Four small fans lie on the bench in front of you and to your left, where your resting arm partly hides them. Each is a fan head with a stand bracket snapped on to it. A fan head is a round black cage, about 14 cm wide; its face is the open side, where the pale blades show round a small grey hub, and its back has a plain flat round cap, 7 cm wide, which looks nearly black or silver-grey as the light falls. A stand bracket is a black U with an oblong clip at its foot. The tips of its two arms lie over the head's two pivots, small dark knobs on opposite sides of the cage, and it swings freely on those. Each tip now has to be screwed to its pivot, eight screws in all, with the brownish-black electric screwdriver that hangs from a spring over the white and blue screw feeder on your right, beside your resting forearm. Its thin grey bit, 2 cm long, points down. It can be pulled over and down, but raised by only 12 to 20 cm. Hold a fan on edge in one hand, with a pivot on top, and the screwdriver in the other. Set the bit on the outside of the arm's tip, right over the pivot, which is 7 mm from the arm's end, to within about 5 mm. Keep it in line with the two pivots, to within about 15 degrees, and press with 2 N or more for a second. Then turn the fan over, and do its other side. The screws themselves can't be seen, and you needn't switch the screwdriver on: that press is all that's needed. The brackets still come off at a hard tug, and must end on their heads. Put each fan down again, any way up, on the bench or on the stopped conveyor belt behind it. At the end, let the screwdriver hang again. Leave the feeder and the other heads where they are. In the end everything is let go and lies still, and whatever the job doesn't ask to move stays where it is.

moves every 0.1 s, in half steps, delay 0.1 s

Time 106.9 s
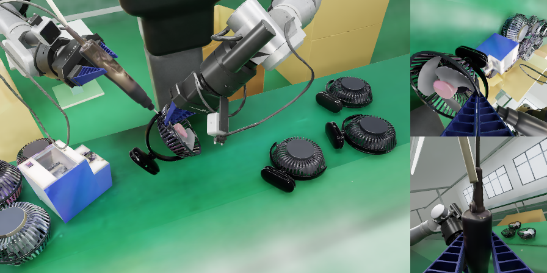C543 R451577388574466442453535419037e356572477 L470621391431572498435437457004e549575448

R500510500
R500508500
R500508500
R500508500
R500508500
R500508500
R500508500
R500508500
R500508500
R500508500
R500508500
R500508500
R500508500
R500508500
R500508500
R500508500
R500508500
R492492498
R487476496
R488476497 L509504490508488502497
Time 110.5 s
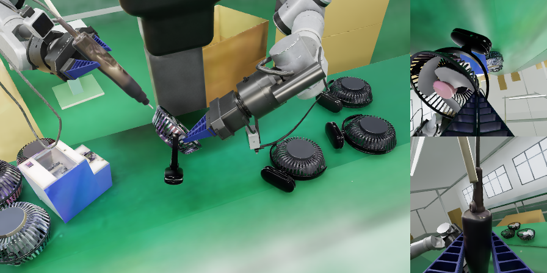C543 R449573387574467442453535419037e355568477 L480628384418556486507486401004e555585456

L520524504528476510497
L521526506530476511497
L517524507530476513497
L516526509530478513497e501528525
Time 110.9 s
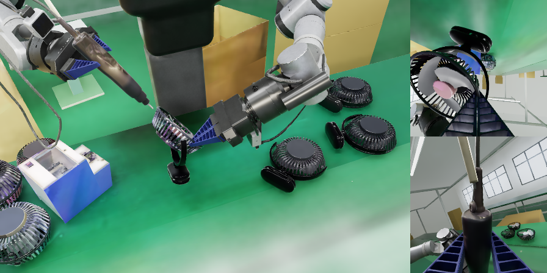C543 R449573387574467442453535419037e355568477 L483632384416551483525508403004e557589460

L516526511530478513497
L513526512531478513497
L513524514531478513497
L513524514531480513497
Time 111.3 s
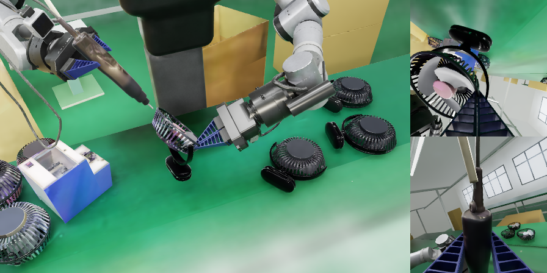C543 R449573387574467442453535419037e355568477 L485635386414546480537532413004e557594465

L510524515530480513497
L508524515531480513497
L507524519531480513497
L507524519531482513497
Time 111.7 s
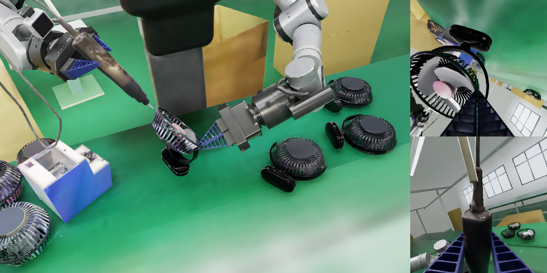C543 R449573387574467442453535419037e355568477 L486639389412541477544555429004e558597470

L506524523531482513497
L502522521531482515497
L501522523531484515497
L500522523533484516497
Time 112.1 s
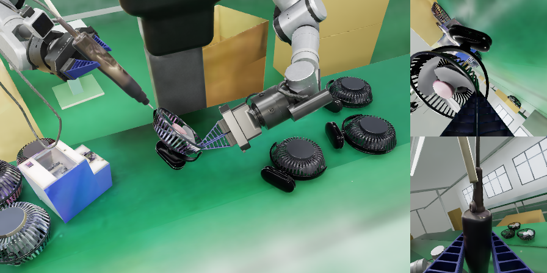C543 R449573387574467442453535419037e355568477 L487642392411536473545574450004e559601476

L499520525533484516497
L496520526533486516497
L495518525533486516497
L495516525533486516497
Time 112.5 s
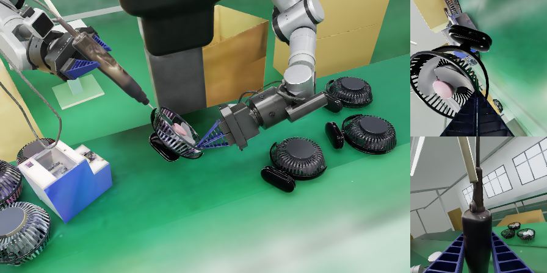C543 R449573387574467442453535419037e355568477 L486644396409531471539589474004e559603481

L494516527533488516497
L493514525533488516498
L491512524533488516497e493516531
L494510519518494510497e491514522
